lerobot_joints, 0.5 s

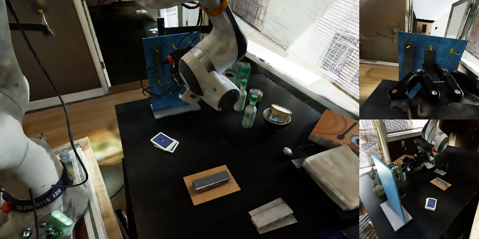R joints -11 19 9 -131 90 101 23, 523 230 299, 15 98 -10, 98 -13 13, 31. Camera 160 -400 626, 37 66 -65, 86 -51 -2
{"j1.pos": -11.2, "j2.pos": 19.3, "j3.pos": 8.9, "j4.pos": -131.4, "j5.pos": 90.4, "j6.pos": 100.5, "j7.pos": 23.0, "grip.pos": 35}

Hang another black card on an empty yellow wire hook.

{"j1.pos": -11.4, "j2.pos": 21.0, "j3.pos": 10.5, "j4.pos": -132.6, "j5.pos": 97.3, "j6.pos": 99.1, "j7.pos": 26.3, "grip.pos": 0}
